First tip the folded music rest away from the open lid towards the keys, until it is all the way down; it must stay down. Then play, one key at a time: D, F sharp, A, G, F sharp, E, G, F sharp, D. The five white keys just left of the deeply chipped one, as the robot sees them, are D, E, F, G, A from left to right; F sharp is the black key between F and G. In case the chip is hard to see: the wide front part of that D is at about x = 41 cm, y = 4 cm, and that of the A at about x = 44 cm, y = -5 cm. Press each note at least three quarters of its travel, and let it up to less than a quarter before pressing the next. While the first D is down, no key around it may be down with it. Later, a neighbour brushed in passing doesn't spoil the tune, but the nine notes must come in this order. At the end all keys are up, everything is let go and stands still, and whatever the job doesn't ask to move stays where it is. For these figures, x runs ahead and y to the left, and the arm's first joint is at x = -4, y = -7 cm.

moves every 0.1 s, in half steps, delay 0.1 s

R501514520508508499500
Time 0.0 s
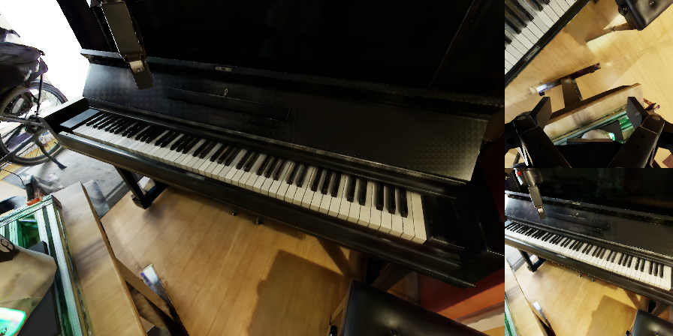C545 R455541341509596475538473412088e364445279

R501526538518518500500
R502542563524526499500
R504552577528530500500
R504550577526528502500
R503552583526526502500
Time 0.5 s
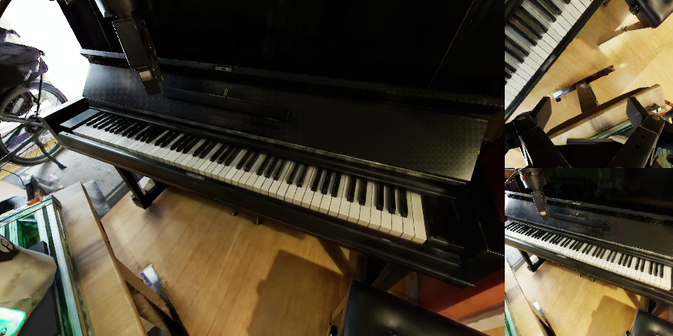C545 R456548350508599486527485405088e368444281

R504552587526526502500
R504554591526528500500
R501538567518520500500
R503540569518520500500
R504540575520522501500
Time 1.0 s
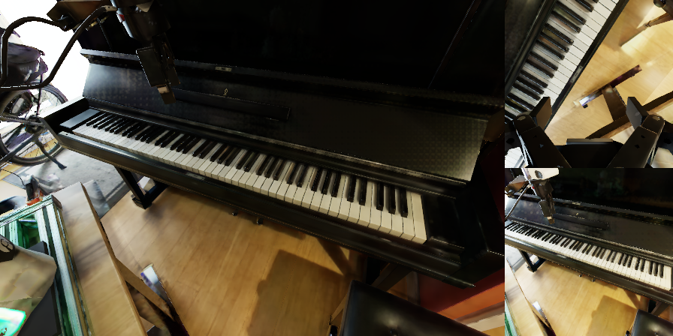C545 R457556363507600499514498401088e375443286

R504546587524526501500
R503536567518520502500
R505540569518520502500
R508540578520522501500
R508544590524526501500
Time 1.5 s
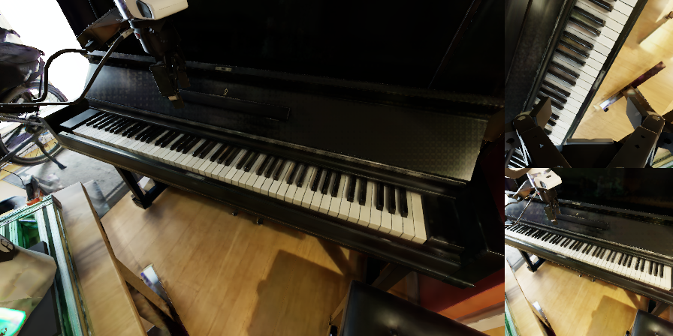C545 R458564375508599509502509400088e382443292

R506536573520520503500
R508538576520520503500
R513538582522522503500
R513542595524526501500
R510536578520520503500
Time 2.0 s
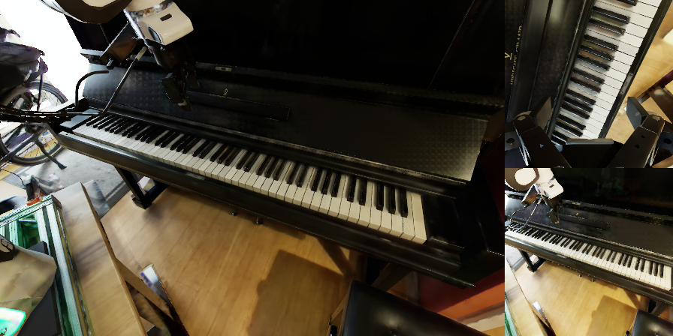C545 R460571388511597521490522403088e391444299

R511540580520522503500
R515540585522524503500
R516544593526526503500
R517550597530530504500
R517554599532532502500
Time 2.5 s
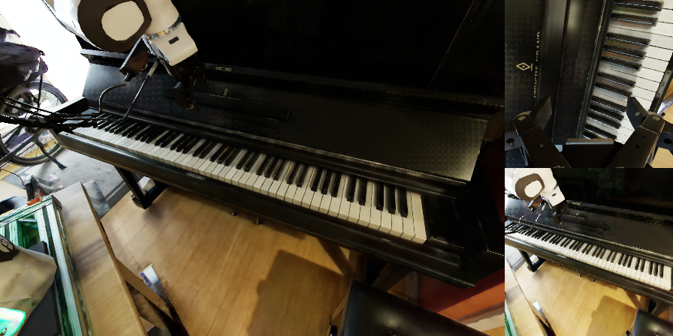C545 R461579401515594532477535409088e401448308

R516544579526526503500
R515538569520522503500
R520530561516518502500
R521524553512514502500
R520524545508510501500
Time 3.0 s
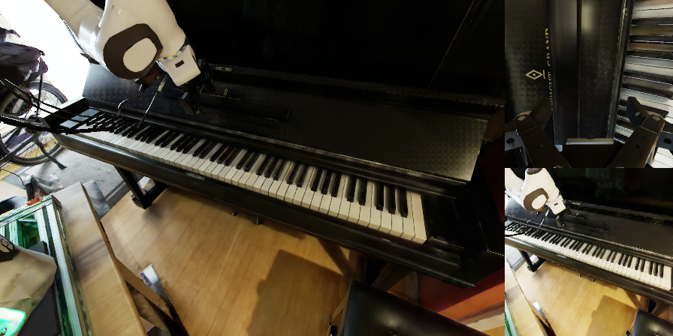C545 R463587412518589541466545417088e409454317

R519522535506506501500
R518520529504506501500
R515516522
R512512518
R510510515
